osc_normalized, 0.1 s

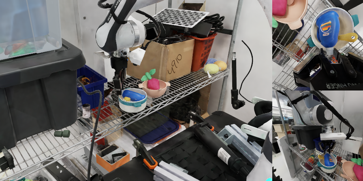R 673 2 73, -1 0 -100, -72 70 1, 36. Camera -100 467 555, 72 -51 -47, -58 -81 0

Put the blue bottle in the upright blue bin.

[0.000, 0.000, 0.000, 0.000, 0.000, 0.000, 0.18]
